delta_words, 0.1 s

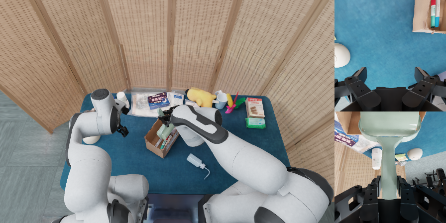R -17 882 521, -68 61 40, -53 -3 -85, 27. L -257 950 461, 0 100 -1, 86 0 -50, 85. Camera 1226, 0 85 53, 100 -1 0

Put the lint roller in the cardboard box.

R left 16 up 1 away 9 tipaway 3 ccw 1 tipleft 1 close 27 L right 0 tipaway 0 open 1
